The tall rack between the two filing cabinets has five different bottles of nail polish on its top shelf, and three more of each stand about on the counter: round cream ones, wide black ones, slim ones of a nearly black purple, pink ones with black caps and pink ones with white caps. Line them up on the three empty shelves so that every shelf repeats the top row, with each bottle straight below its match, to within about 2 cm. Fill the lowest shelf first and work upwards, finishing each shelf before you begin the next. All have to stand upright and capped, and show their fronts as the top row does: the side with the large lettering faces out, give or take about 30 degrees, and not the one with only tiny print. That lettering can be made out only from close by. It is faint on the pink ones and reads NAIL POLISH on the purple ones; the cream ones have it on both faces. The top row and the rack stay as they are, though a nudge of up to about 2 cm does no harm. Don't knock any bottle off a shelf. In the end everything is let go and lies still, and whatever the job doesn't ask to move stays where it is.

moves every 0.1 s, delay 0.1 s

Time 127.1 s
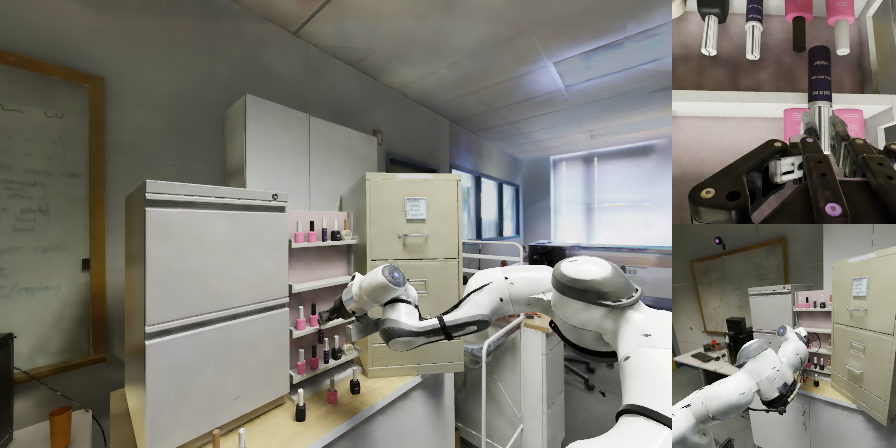C500 R490579482443554562425497433016e627541384

R521465528500504496490
R516476529499504496490
R508491529499504496490
R501502529498503496490
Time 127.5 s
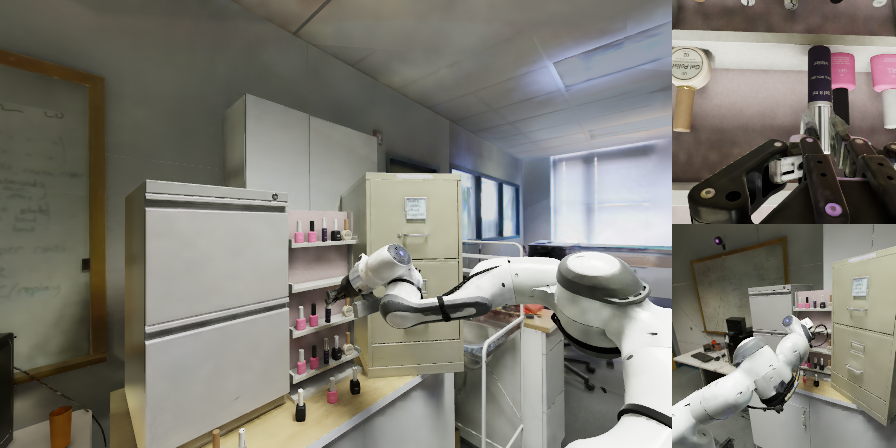C500 R496567491444553564424498435016e626539383

R495510526498502496490
R492515524497502497490
R492515520497502498490
R494514517497502498490
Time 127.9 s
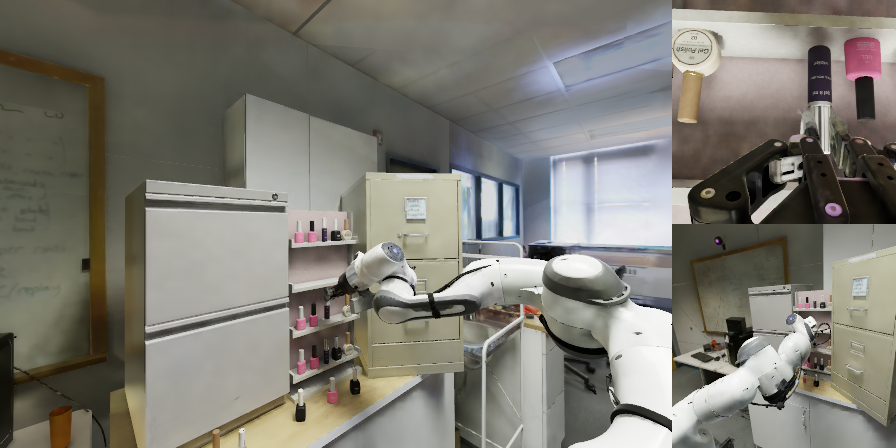C500 R493567497445554564424500436016e622541386

R499510512498502498490
R503508508498502497490
R505506506498502497490
R507506504498502497490
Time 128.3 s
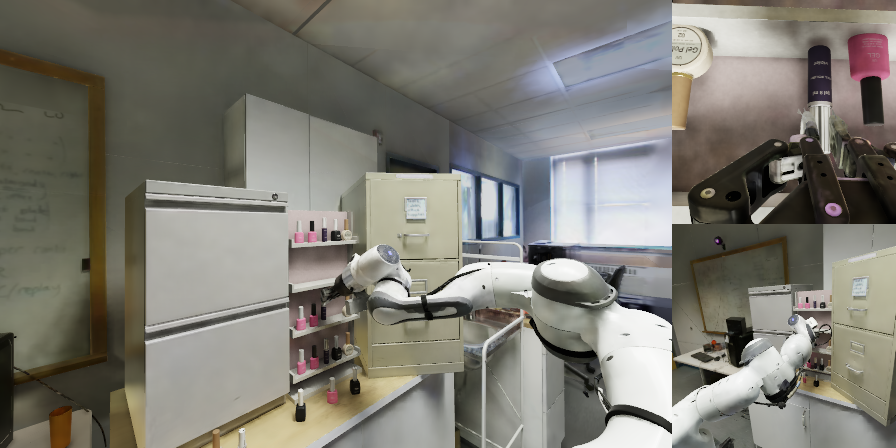C500 R491568500445554564424499435016e619543388

R507506503498502497490
R506507502498502497490
R505506501498501498490
R503503500
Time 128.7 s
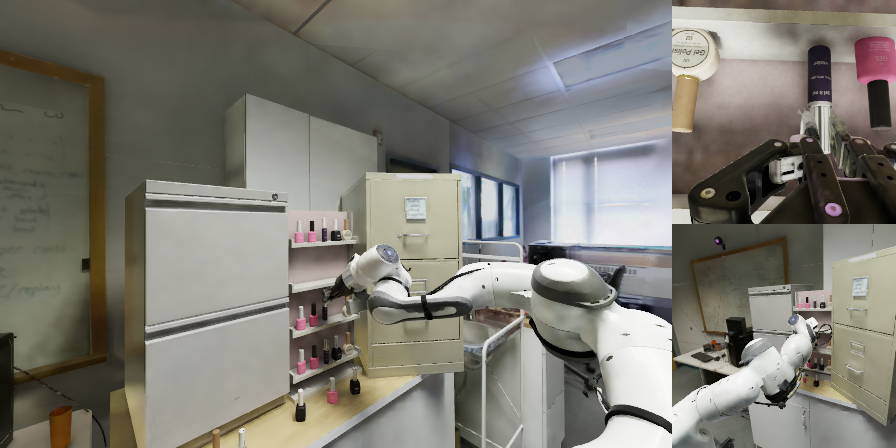C500 R492569501447555564423500436016e618543388

hold
hold
hold
hold
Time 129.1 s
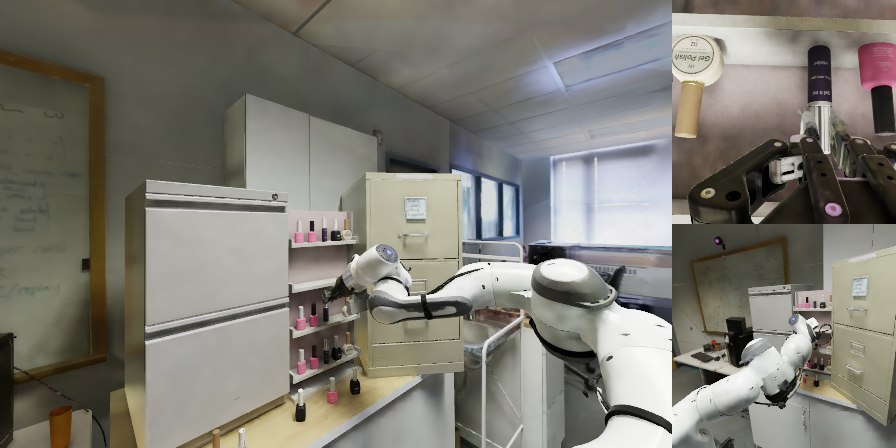C500 R493570501448556564423500437016e618543388

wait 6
R501502500
R501503500
R501504500
R501504500
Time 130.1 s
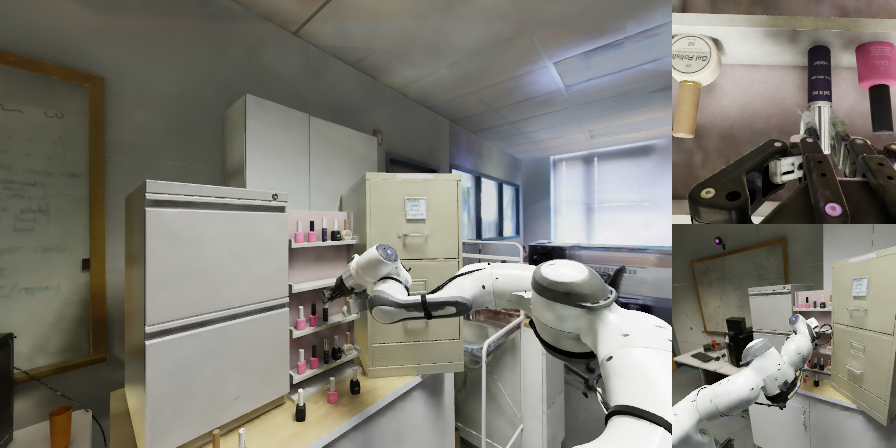C500 R492570501447556564423499436016e619544388

R501504500
R501503500
R501503500501500499526
R501503500501500499526
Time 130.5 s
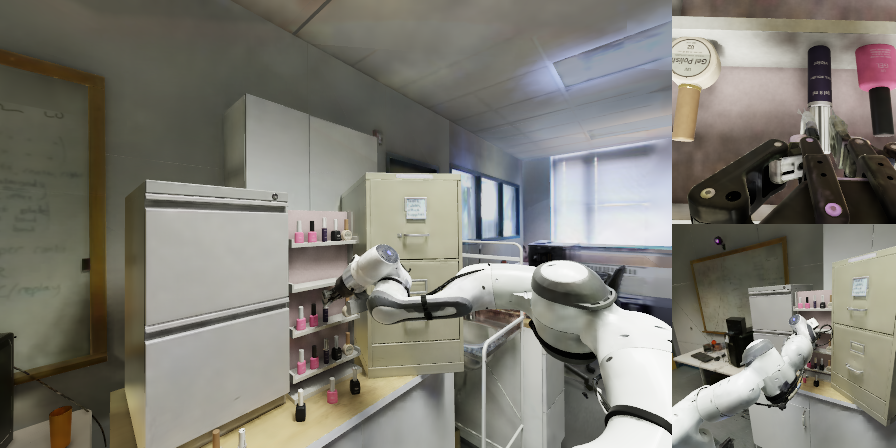C500 R492571501447556563423499436017e619544388

R501503500501501499525
R501503500501501499516
R501503500501501499507
R501503500
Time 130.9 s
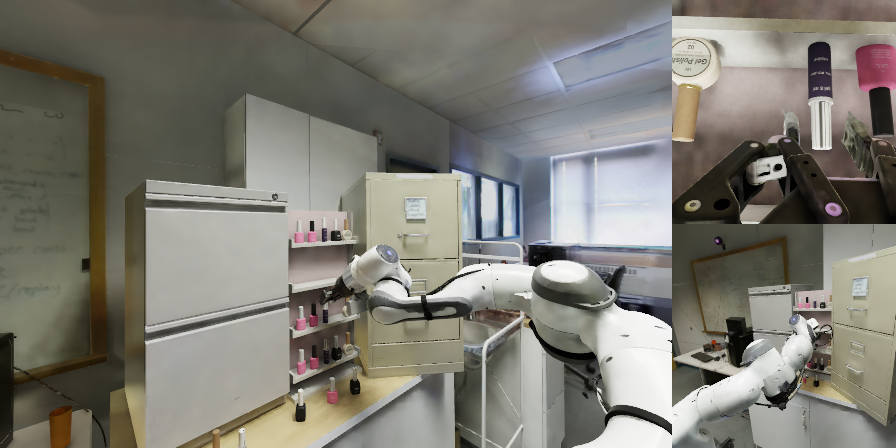C500 R492571501447556563423499436042e619544388

R504500496
R507498492
R511495488
R514493484
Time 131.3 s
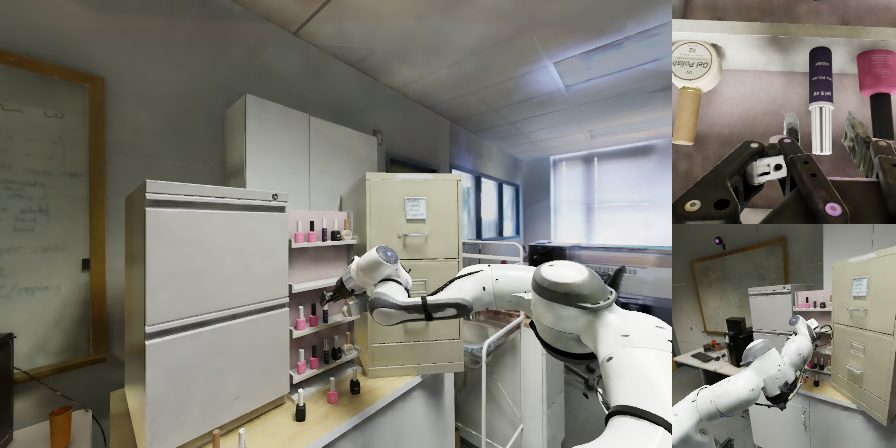C500 R493572501447557563423500436042e619544388

R520494478
R524497472
R529514470500503501500
R533530469500505501500
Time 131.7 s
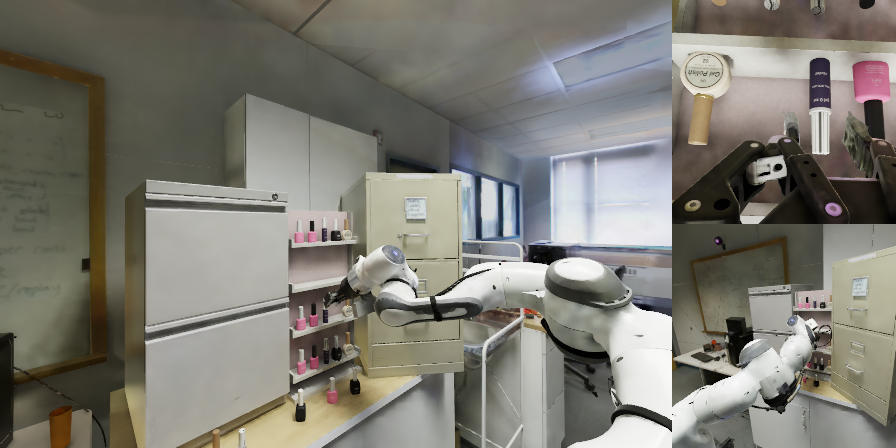C500 R498572497448557564423501436042e625542385

R534548471500509502504
R534560472500513502500
R533566474500517502500
R531565476500519502500
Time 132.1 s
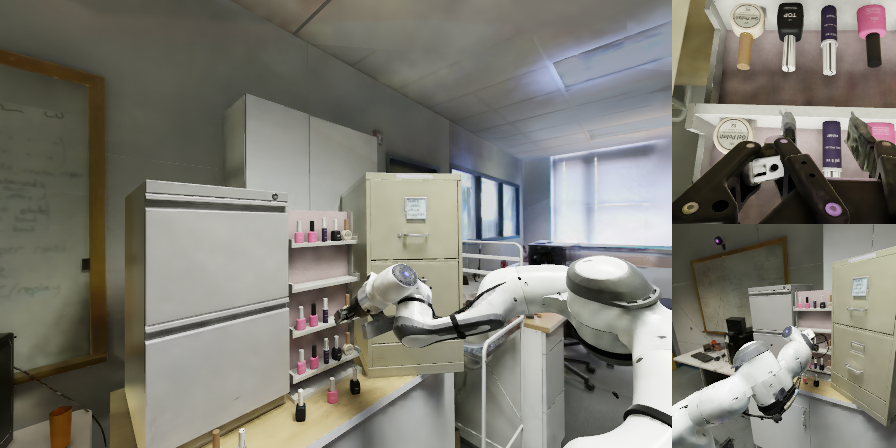C500 R508587490454557569417501444046e632541381

R528561480500521502500
R526556483500522501500
R519547488500520501500
R513539492501517502500
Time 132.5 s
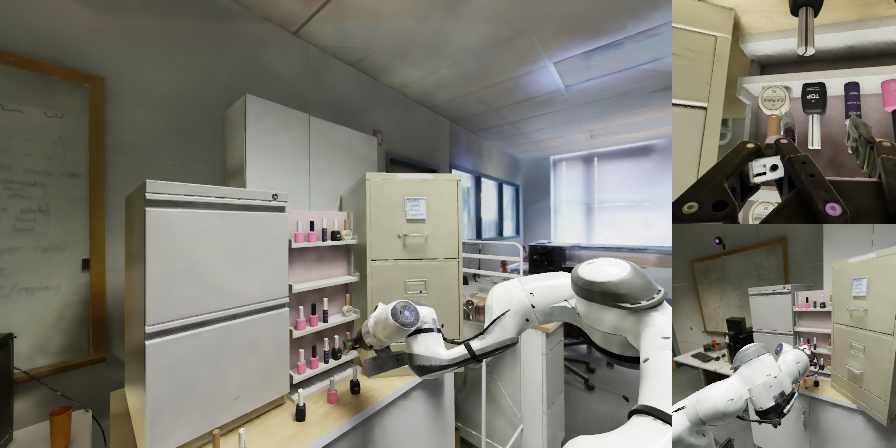C500 R517608486469557576408501461046e635542380

R505528497501511502500
R498520501501507502500
R494510501501504502500
R492503501501502502500
